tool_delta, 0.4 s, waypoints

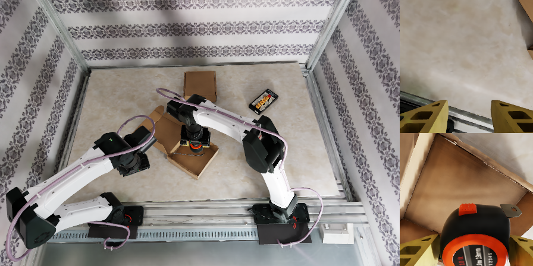R -36 838 419, 1 100 -1, 100 -1 -10, 54. L -244 796 312, -9 97 21, 94 1 35, 34. Camera 936, -2 87 49, 100 2 0

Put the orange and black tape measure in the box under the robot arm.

R497500517501500500488 L500500500500499500501
